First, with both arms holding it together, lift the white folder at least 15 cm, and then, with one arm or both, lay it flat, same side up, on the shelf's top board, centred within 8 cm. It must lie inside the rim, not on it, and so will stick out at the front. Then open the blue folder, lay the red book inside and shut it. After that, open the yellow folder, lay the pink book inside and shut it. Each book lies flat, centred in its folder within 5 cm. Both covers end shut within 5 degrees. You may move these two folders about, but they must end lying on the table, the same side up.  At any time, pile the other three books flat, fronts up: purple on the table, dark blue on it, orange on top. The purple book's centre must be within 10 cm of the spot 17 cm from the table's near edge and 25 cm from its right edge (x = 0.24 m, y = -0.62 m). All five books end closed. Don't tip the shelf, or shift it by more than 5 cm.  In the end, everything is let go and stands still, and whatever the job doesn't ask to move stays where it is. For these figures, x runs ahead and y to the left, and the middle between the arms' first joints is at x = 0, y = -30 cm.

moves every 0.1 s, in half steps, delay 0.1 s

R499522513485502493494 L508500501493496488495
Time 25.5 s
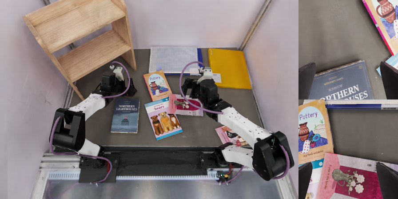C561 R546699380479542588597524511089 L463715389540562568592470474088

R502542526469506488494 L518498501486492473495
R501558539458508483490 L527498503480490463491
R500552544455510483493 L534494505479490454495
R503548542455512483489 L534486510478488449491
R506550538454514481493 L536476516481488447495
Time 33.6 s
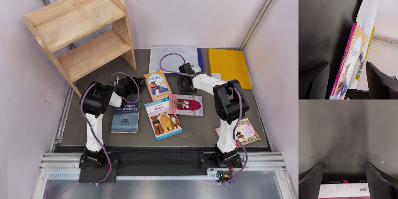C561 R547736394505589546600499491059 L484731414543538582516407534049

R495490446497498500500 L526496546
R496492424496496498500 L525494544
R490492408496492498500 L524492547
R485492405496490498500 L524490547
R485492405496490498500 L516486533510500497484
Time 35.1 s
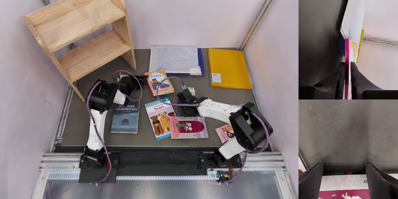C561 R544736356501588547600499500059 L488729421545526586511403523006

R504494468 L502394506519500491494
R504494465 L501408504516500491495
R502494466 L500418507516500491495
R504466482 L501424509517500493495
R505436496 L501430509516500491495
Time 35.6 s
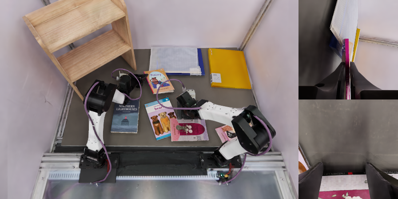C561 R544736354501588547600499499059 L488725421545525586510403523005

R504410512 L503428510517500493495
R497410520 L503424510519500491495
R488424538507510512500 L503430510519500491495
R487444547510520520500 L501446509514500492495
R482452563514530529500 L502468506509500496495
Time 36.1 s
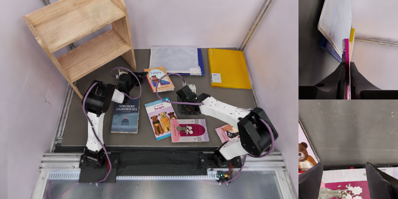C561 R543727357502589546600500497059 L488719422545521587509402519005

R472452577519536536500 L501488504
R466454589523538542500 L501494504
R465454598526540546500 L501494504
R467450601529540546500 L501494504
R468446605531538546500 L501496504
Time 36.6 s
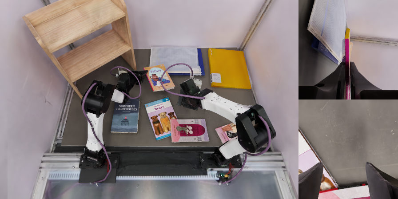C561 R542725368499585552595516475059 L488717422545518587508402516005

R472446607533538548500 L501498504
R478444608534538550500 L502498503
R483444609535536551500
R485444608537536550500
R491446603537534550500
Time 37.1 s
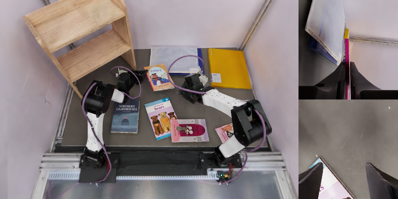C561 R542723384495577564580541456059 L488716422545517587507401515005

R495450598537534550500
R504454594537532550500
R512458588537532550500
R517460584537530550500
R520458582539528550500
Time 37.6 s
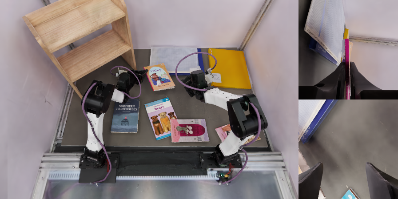C561 R545721399494565576555566449059 L488716422545517587507401515005

R523456579542526551500
R527454577542526551500
R528452569543524548500
R525446561542520544500
R522446551540516538500
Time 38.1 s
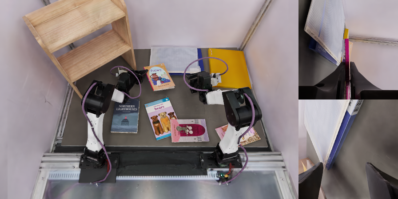C561 R553724410496551586526583451059 L488716422545517587507401515005

R510444537533508528500
R506448532529506523500
R506452525527504520500
R509460523526504518500
R509468519522504516500
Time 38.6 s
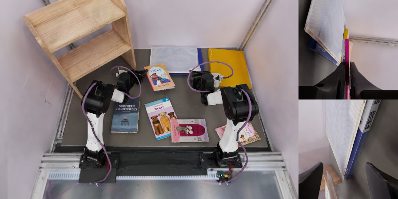C561 R557722416497540592510591460059 L488716422545517587507401515005

R511466519522504516500
R509462519522502516500
R509462519522502516500
R503464515518500511500
R497464512516500508500
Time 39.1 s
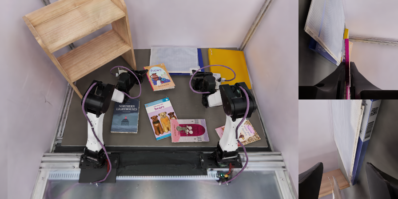C561 R561723418498535594501594465059 L488716422545517587507401515005

R494462509514498505500
R494464509512498503500
R496468508511498502500
R493468508511496502500
R495470506511498502500
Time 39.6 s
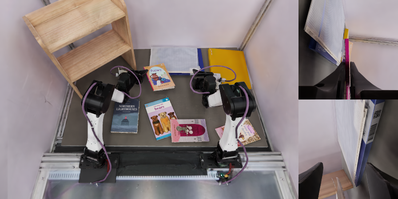C561 R561721418498533595500595467059 L488716422545517587507401515005

R496476505508498501500
R498480504506498501500
R500486503
R500488503
R498490501
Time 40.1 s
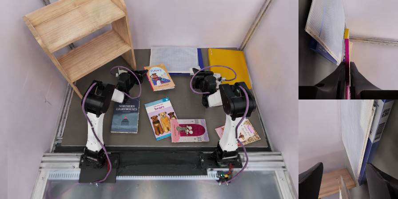C561 R560720419497530595499595470059 L488716422545517587507401515005

R500490503
R500490503
R501490502
R501492502
R501494502
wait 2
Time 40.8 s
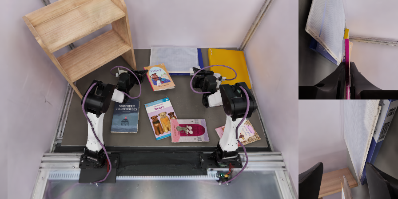C561 R560718419497529596499596471059 L488716422545517587507401516005

hold
L484500475501504502495
L468500449502508506495
L453500423504512509495
L456488433506512508495
L452462438516512508495
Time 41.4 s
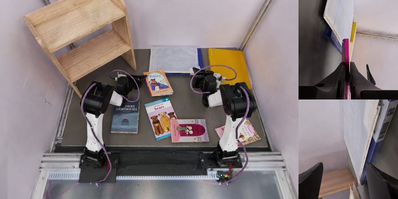C561 R560718419497529596499596471059 L486721415549523584510403521005

L454454437520514507495
L449466416518516511495
L458472432514514509495
L459474431515516511495
L460474428515516511495
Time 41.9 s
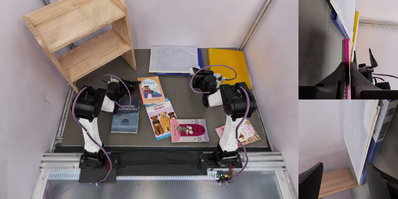C561 R560718419497529596499596471059 L477719404554521582515402516005

L451482412514518512495
L460482428513514511495
L458484429514516512495
L454488427512518513495
L443496415511520515495
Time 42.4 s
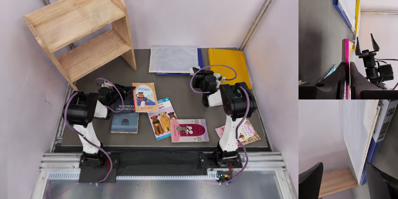C561 R560718419497529596499596471059 L469717392559521578520403511005

L454496430509516513495
L453506433505514511495
L448518432500512507495
L431526426496508505495
L442522441497506502495
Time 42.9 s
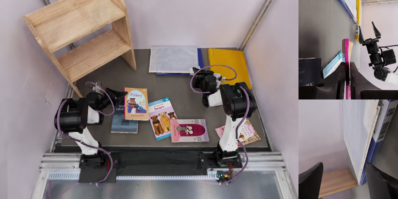C561 R560718419497529596499596471059 L458715383562519576524403504005

L453522445500508503495
L455526446500510503495
L469532451498510501495
L480536460497508502495
L505538466496510501495
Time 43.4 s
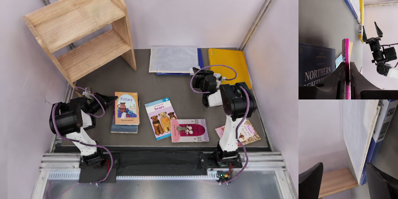C561 R560718419497529596499596471059 L445717378561518577525403504005

L510536470496508501495
L508538474
L508540477
L507534480490502500514
L508526484482500499507
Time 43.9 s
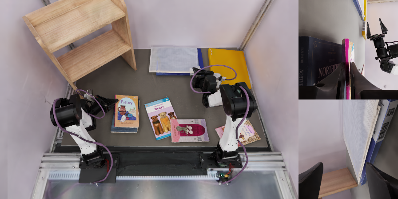C561 R560718419497529596499596471059 L446723376563520575524403505005

L508520487474500499518
L509522491467498499509
L508522497463496500520
L508528497460496500513
L496530481466496500509
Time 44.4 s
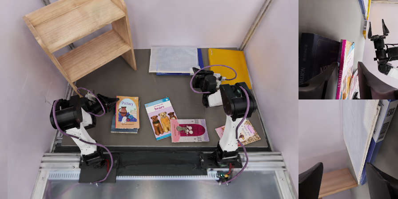C561 R560718419497529596499596471059 L447724377563527573522404516031

L484530465474498502500
L475526452484498502500
L468520446490500503500
L471516440491502501500
L479516431492506499500
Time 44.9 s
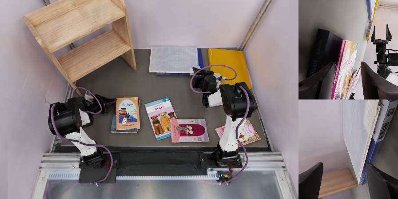C561 R560718419497529596499596471059 L442726375560534572522406526035

L494486428492508499500
L506458424492508496500
L517462435492508496500
L520486446488508494500
L519526454480506490500
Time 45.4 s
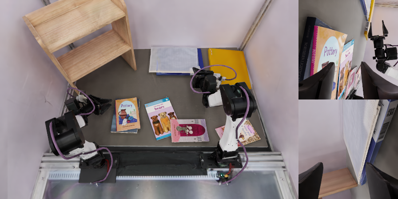C561 R560718419497529596499596471059 L438716369560532574526405520035

L515538459477504489500
L512530466484504492500
L512524469488502494500
L510522473489502495500
L507516480492502496500
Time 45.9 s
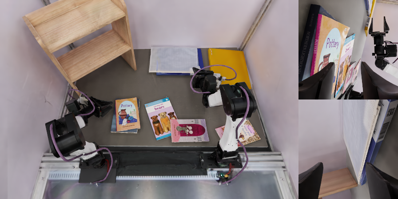C561 R560718419497529596499596471059 L440719366562535570523406526035

L503504490
hold
hold
hold
hold
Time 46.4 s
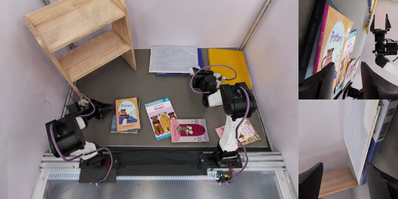C561 R560718419497529596499596471059 L440721364563536569522407529035

hold
R501500502 L501490509509506513500
R502500503 L505482516519512526500
R502500503 L506476525527518537500
L506470538533520545500
R503504500 L503474542537520550500
R503504500 L503480542535518551500
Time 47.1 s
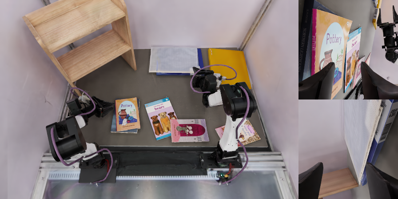C561 R560718419497529596499596471059 L442717366564537567539409513035

R500504500 L501484542535518551500
R500504500 L500482544535518551500
R500504500 L500480547538518552500
R500504500 L500480547538518552500
R500504500 L501480549539520550500
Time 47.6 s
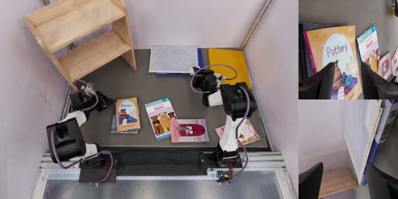C561 R560718419497528596499596471059 L444716370564541565559420492035

R500504500 L501478552541520552500
R500504500 L502478553541520552505
R500506500 L503480552539518550505
R500506500 L503484552541518549500
R500506500 L502486553541518549500
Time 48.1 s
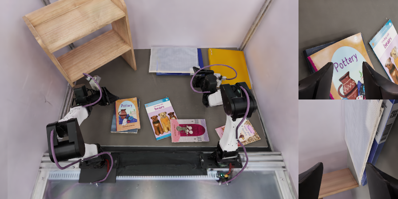C561 R560717419497528596499596472059 L446713376563543565574442466039

R500506500 L504486556541520549500
R500506500 L505482561541520549500
R500506500 L508480561543520548500
R499506498 L509480560543518548500
R499506498 L511484559543518548500
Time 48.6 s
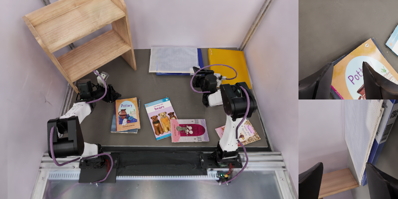C561 R560717419497528596499596472059 L449713382562545564578471445040

R499506498 L512480563545518549500
R502506499 L511476566547518547500
R502504499 L514472569551518547500
L516470570551520547500
L519470570553520545500
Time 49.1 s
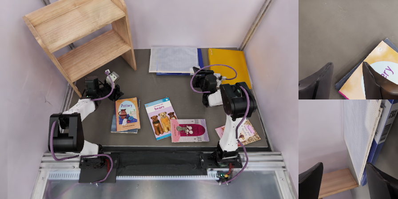C561 R560718419497529596499596471059 L453714388561547564570505429040

L522468571553520545505
L524468569555518544505
L528468569553518543500
L528466569553518543500
L531464569553518543500
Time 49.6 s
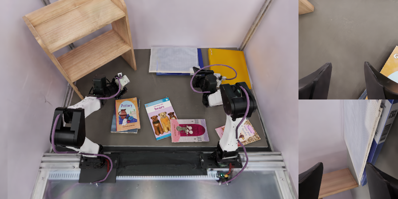C561 R560718419497529596499596471059 L458715395560548564553537423044

L532462568556518543500
L537464564556518543500
L539464563557518540500
L542464561557516540500
L543462563558516539500
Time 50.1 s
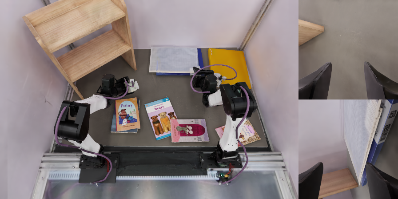C561 R561718419497529596499596471059 L465716399560547565530562427044

L548462559558516539500
L550460558558516539500
L550462555557516537500
L551462552559514536500
L549466553559514536505
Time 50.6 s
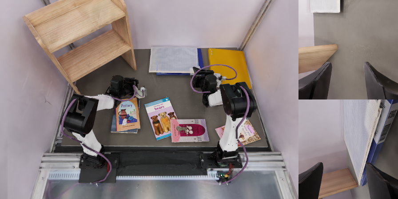C561 R560718419497529596499596471059 L474718404560545566503582442044

L549468553559514536505
L552476568553510528500
L555482581544506520500
L550482582535502511500
L538480579528498504500
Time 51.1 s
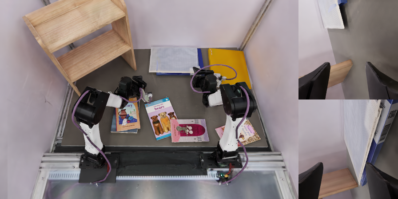C561 R560718419497529596499596471059 L482723411560543568479590461048

L528478569523496501500
L524476564520494497500
L520480557516494495500
L517482550515494497500
L513478545512494496500
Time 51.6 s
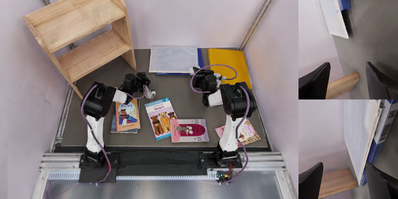C561 R560718419497529596499596471059 L487727420560541569476591467048

L511476542512494496500
L510476540512492496500
L511480539512492496500
L510484537509494496500
L508482534509492496500
